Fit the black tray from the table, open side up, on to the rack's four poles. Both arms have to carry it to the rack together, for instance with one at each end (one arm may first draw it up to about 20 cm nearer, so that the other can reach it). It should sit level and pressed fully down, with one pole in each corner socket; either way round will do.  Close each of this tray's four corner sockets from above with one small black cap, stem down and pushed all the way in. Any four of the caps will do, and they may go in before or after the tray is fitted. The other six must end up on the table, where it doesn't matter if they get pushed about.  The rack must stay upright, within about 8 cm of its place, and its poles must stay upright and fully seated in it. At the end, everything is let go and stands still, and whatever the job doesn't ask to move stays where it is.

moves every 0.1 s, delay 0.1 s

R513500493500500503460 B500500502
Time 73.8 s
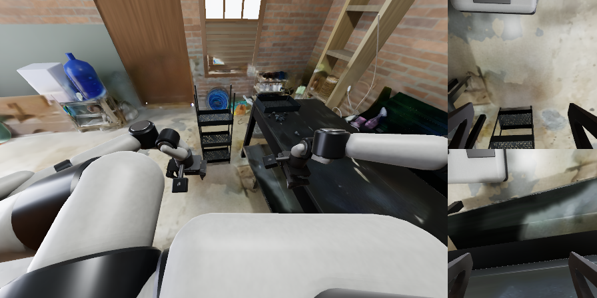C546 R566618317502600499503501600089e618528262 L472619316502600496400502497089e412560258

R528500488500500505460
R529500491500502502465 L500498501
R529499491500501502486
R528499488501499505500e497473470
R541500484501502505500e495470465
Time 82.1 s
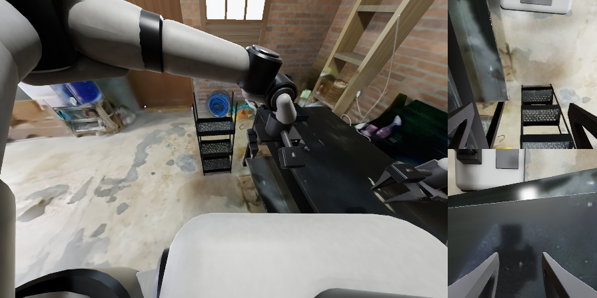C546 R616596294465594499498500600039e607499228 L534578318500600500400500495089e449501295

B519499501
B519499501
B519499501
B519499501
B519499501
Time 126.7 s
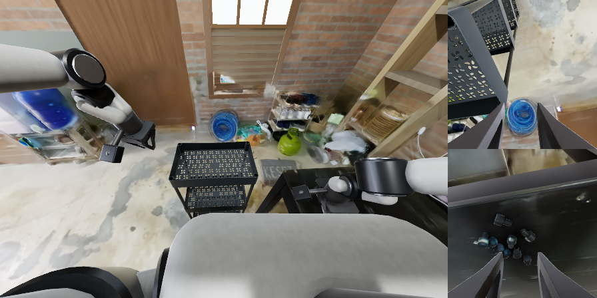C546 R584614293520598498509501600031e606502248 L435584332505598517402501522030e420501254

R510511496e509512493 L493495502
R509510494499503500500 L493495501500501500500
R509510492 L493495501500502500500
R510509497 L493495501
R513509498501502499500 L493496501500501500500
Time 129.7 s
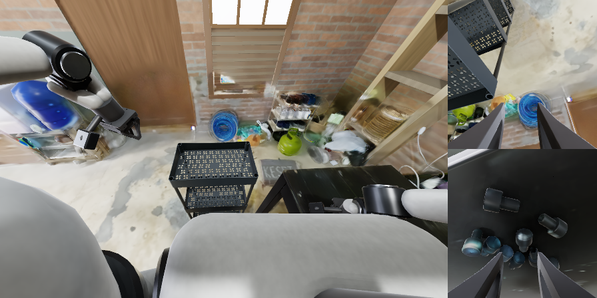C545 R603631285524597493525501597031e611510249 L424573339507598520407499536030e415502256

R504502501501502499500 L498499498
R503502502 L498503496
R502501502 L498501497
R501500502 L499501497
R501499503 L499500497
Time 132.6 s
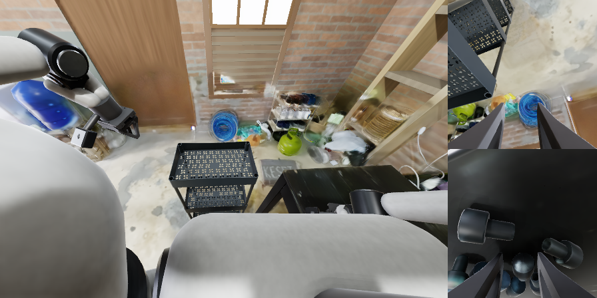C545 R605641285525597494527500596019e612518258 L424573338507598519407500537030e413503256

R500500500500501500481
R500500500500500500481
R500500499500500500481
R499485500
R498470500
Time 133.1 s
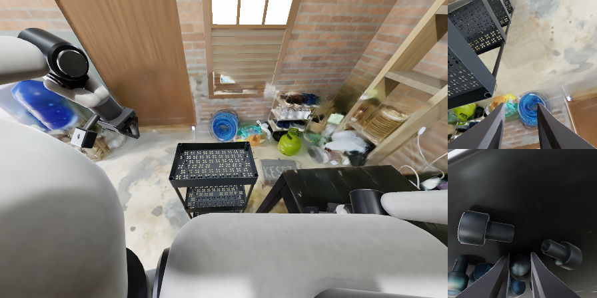C545 R605640285525597493527500596019e612516255 L424573338507598519407500537030e413503256

R485466507501499508490
R474471514502498515490
R467483515502496518490
R466493515502496518490
R479498508500498511490
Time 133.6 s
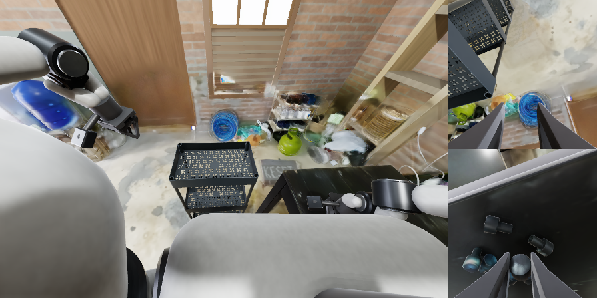C546 R593632291501600497521502598019e612511246 L424575337507598519407500536030e414506254

R480498508500498511490
R473498509500497516490
R468493513501497519490
R471491511500497519490
R473489510500497519490
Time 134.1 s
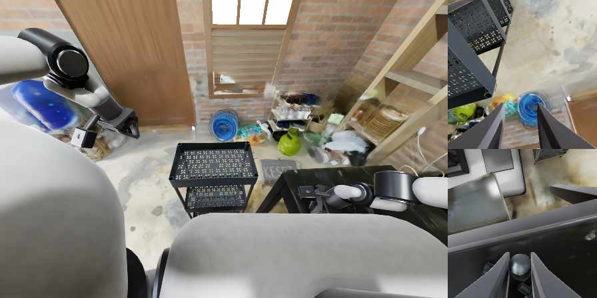C546 R579629297473596499515505599019e613511247 L424575337507598519407500536030e414506254

R475487510501496519490
R473483510501496519490
R472480511501497518490
R468476513501496518490
R467474513501496519490
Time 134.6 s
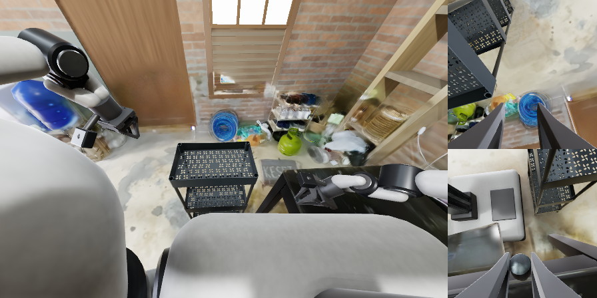C546 R566621303445584499508506600019e613512248 L424575337507598519407500536030e414506254

R464472514501495519490
R464473513500495519490
R464473513501495519490
R464473513501495519490
R464473512501495519490
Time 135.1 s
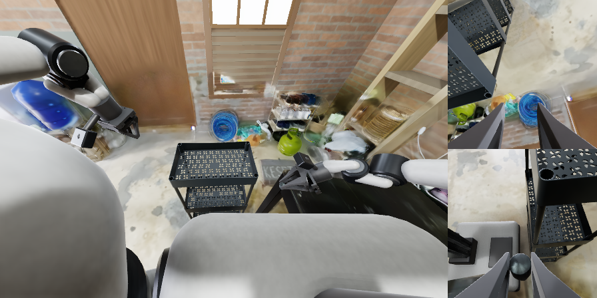C546 R548606311420560497499504600019e614515254 L424575337507598519407500536030e414506254

R464473513501495519490
R464473512501495520490
R464473513501495520490
R477485506500496511490
R491496500499498503490
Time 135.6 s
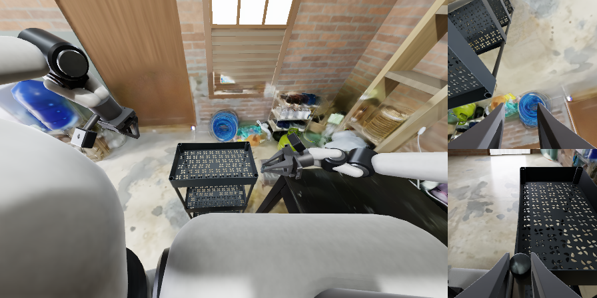C546 R530591319405530492492499600019e614522263 L424575337507598519407500536030e414506254

R500500498
R500501497
R500501497
R500501498
hold
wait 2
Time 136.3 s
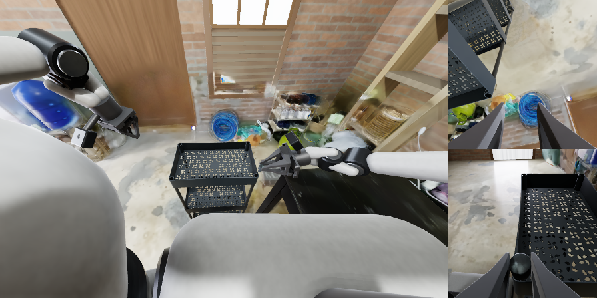C546 R530591318405530491491500600019e613523265 L424575337507598519407500536030e414506254

hold
R496502499498500497490
R493504499497500495490
R492503500497499495490
R492501500498499497490
R493501500499500498490
R495502500
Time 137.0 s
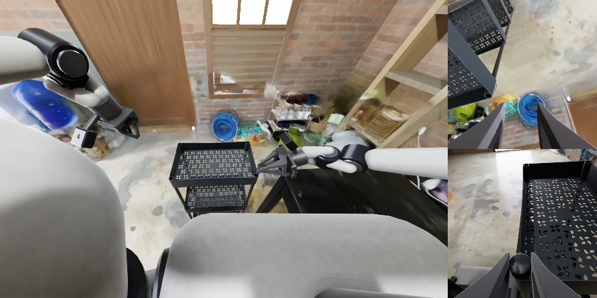C546 R528594318407536489490506599019e613522265 L424575337507598519407500536030e414506254

R497504500
R498506501
R499506501
R499504501
R500502502
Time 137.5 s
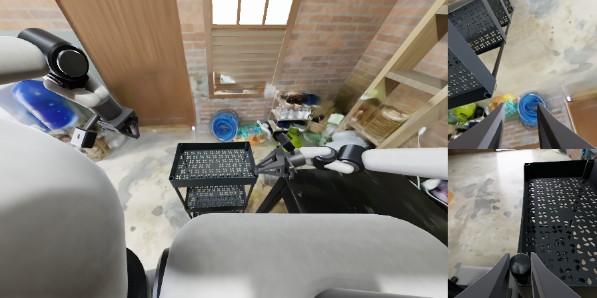C546 R527595318407536489490506599019e613523266 L424575337507598519407500536030e414506254

R500502501
R500501501
R500501501
R500501501
hold
R499502501
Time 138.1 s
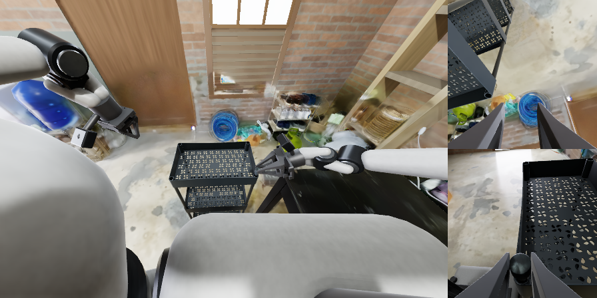C546 R527595318407536489491506599019e613523266 L424575337507598519407500536030e414506254

R498503500
R499506500
R500509499
R500509500
R499507500
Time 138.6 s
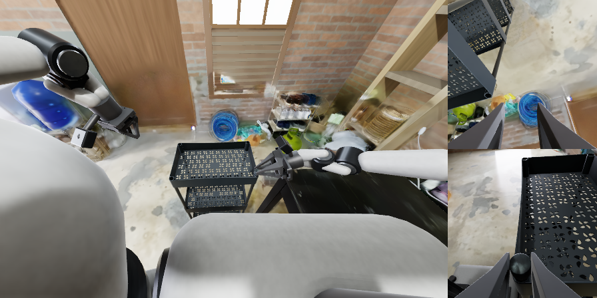C546 R527598318407536489491506599019e613525268 L424575337507598519407500536030e414506254

R499506500
R499505500
R500504500
R500506500
R501506501
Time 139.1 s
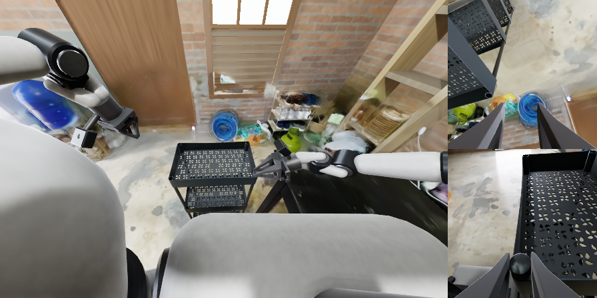C546 R526600318407535489491505599019e613526269 L424575337507598519407500536030e414506254

R501505500
R503505500
R503505500
R503505500
R503505500
R503505500
R503505500
R503505500
R503505499499500499519
R503505499499500499519
R503505499499500499516
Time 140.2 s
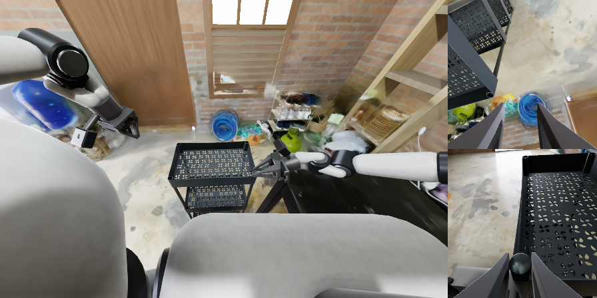C546 R526601318407535490491505599034e612527269 L424575337507598519407500536030e414506254

hold
hold
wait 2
R503486499
R506472496
R517481490501502499500
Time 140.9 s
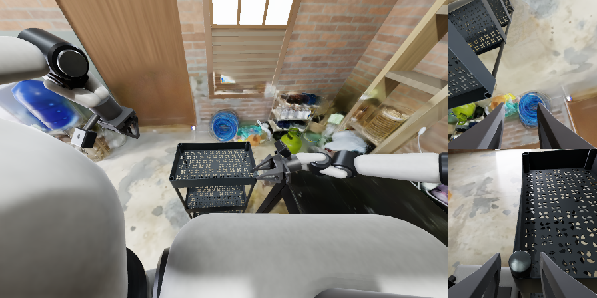C546 R528598317407536489491506599036e613525267 L424575337507598519407500536030e414506254

R527498485501503499500
R531510479499504500500
R531511481500504500500
R531512482500504499500
R531513481500505499500
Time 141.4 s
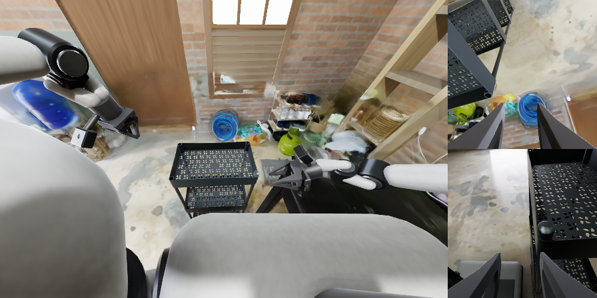C546 R541600309407537495497506600036e615520258 L424575337507598519407500536030e414506254

R519507488500503500500
R519508488500503500500
R523509486501504500500
R531514482500505499500
R520509489500504500500
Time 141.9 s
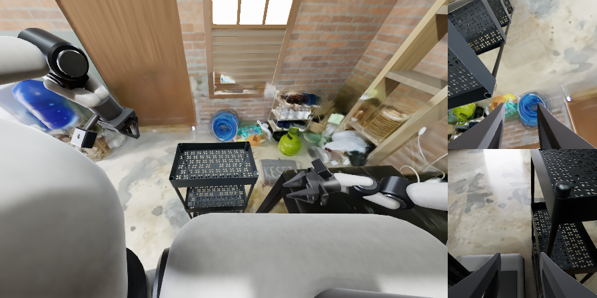C546 R552605302408538500502506600036e615519253 L424575337507598519407500536030e414506254

R518507490501504500500
R523508486502505500500
R531514481500506499500
R520509488500504499500
R517507489500504500500
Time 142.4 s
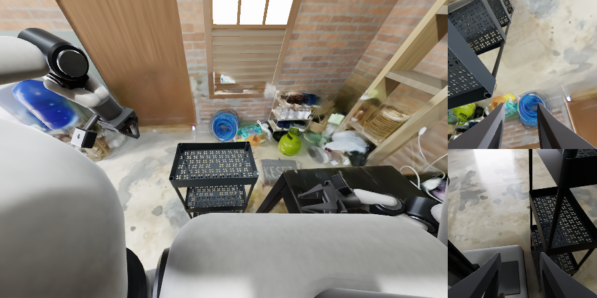C546 R564611296408540506509506599036e616520251 L424575337507598519407500536030e414506254

R522508486501505500500
R531514482500507499500
R519508487500505499500
R518507488500505499500
R523509486501506500500
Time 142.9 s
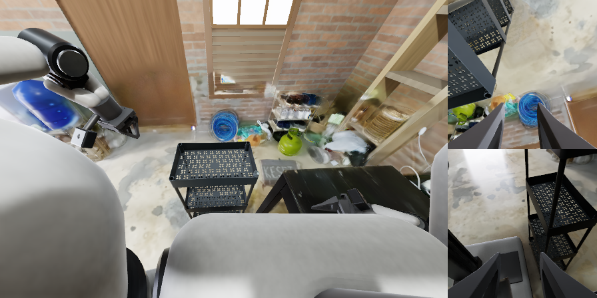C546 R574616289410541514517505598036e616522251 L424575337507598519407500536030e414506254

R531514482501508499500
R517508489500505500500
R514507490500505500500
R521509487501507500500
R529513482501509499500
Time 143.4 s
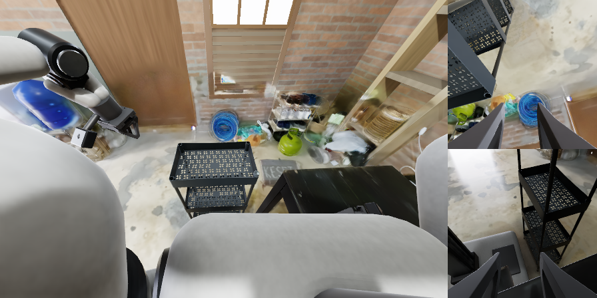C546 R585621283412542523527504596036e617526252 L424575337507598519407500536030e414506254

R517507489501506500500
R512506492501506500500
R513505494501508500500
R516507491500508499500
R512505493501507499500
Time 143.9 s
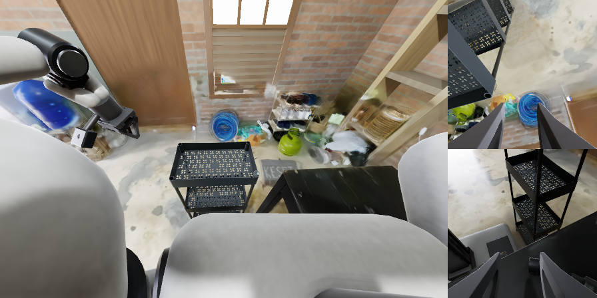C546 R596626276418545535541504591036e618532253 L424575337507598519407500536030e414506254

R510504495501506499500
R504501498501503500500
R504500499501504500500
R504500500502506500500
R505500498501506500500
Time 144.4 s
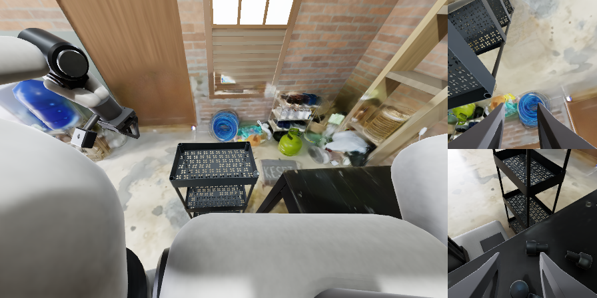C546 R600628274422546543549502587036e618534253 L424575337507598519407500536030e414506254

R504500499501505500500
R504500499501505500500
R505500497501505500500
R504500497501505500500
R502500498501503500500
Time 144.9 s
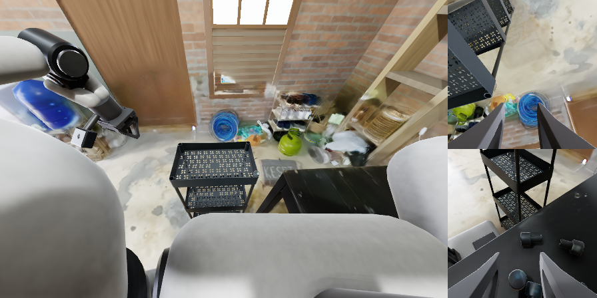C546 R602629273427547550556501583036e618535253 L424575337507598519407500536030e414506254

hold
R499498501
R500497501
R500497501
R500499501
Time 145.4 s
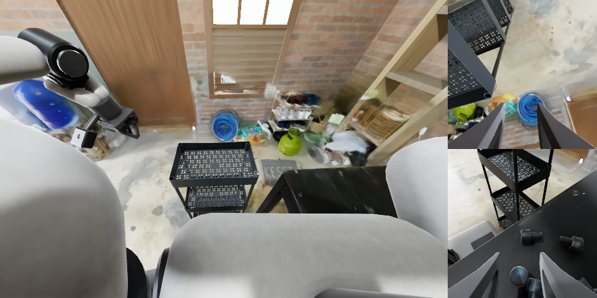C546 R602629273427546550557500582036e618536253 L424575337507598519407500536030e414506254

hold
hold
hold
R500507499
R500514499
R498516498
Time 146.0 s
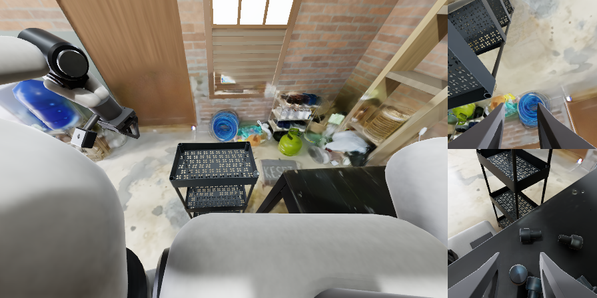C546 R603631272427547550557500582036e618537253 L424575337507598519407500536030e414506254

R498512501
R499509500
R500508501
R500506501
R500506501
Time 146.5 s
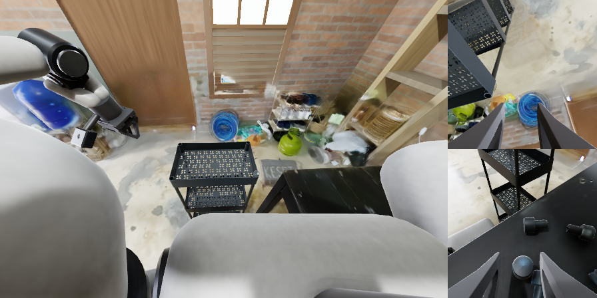C546 R602636271427546550557501582036e618544254 L424575337507598519407500536030e414506254

R500505501
R500506502e502503496
R499505502e502502496
R498503495
R499503492
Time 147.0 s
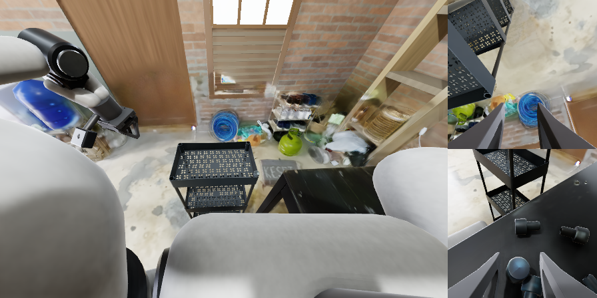C546 R602638274427544552558499582036e618546253 L424575337507598519407500536030e414506254

R501501498
hold
hold
hold
hold
hold
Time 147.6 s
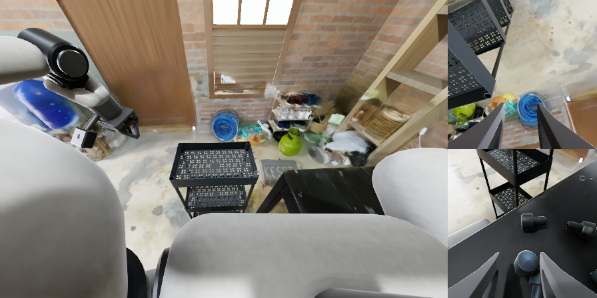C546 R603638272427546551557500582036e618546253 L424575337507598519407500536030e414506254

hold
hold
R499500500500500500464
R500500500500500500464
R500500501500500500478
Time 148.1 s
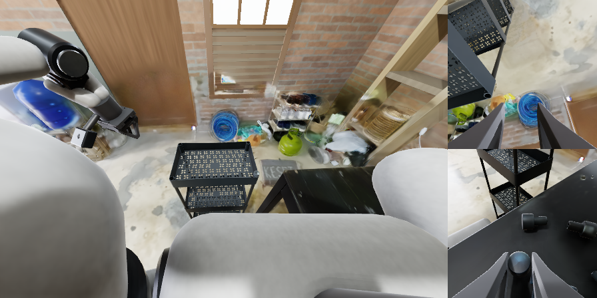C546 R602638272427546551557500582018e618546253 L424575337507598519407500536030e414506254

R500500500500500500482
R500500500500500500482
R500500500500500500482
R499485500
R498470500
R486460506500499499490
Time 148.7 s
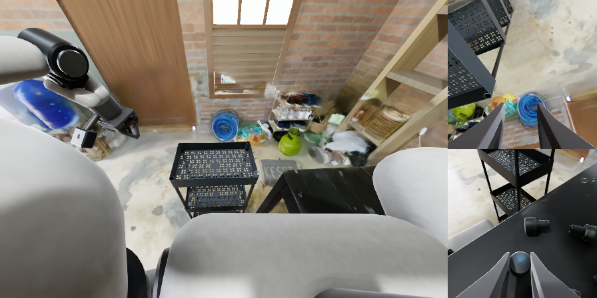C546 R601635272427545551557501582018e618542252 L424575337507598519407500536030e414506254

R473459511500497498490
R465468513501497500490
R469479513502497499490
R470485510
R480490507
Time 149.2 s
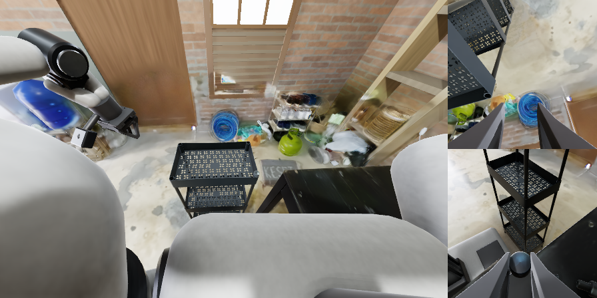C546 R586621276425546547553501585018e617522248 L424575337507598519407500536030e414506254

R482490508501499500490
R475490508500498499490
R465485511
R478490507
R480490506500498500490
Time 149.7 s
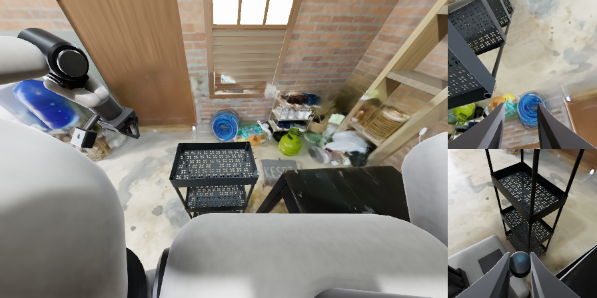C546 R572614281424545546552500585018e614514244 L424575337507598519407500536030e414506254

R474490506499497499490
R464485509501496501490
R478490506
R480491506
R473490507499498499490
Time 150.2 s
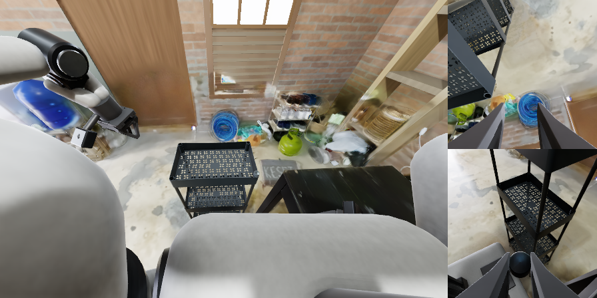C546 R561611284423547543549500587018e613510241 L424575337507598519407500536030e414506254

R465485509500497500490
R478490506
R479491505500498500490
R473491507500498500490
R463484509501497501490
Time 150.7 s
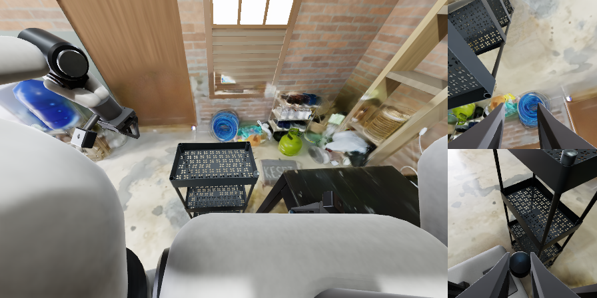C546 R549606287422548540546500589018e612508239 L424575337507598519407500536030e414506254

R477491506
R478490507501498500490
R473490509500498500490
R463483512501497501490
R476489508
